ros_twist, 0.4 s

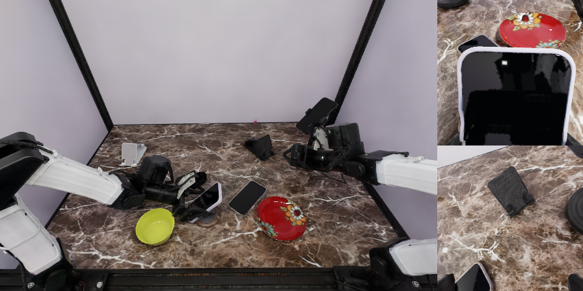R 333 -264 145, 73 35 -58, 15 -92 -37, 95. L 207 51 78, 11 -86 -51, -99 -14 2, 77. Camera -179 -7 635, 76 1 -65, 0 -100 -2

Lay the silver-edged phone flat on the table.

right_twist: {linear: {x: 0.000, y: 0.000, z: 0.000}, angular: {x: 0.00, y: 0.00, z: 0.00}}
right_gripper: {position: 0.095}
left_twist: {linear: {x: -0.003, y: -0.007, z: 0.012}, angular: {x: 0.00, y: 0.00, z: -0.01}}
left_gripper: {position: 0.036}
